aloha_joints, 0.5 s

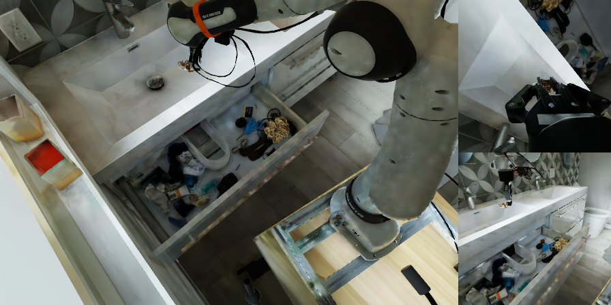R joints 26 20 -8 -108 5 132 -41, 610 206 71, 6 1 -100, -83 56 -4, 30. Camera -33 451 789, 39 -22 -89, -49 -87 0
[0.460, 0.351, -0.147, -1.880, 0.095, 2.296, -0.710, 0.34]

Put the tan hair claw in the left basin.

[0.430, 0.578, -0.136, -1.688, 0.129, 2.367, -0.742, 0.00]
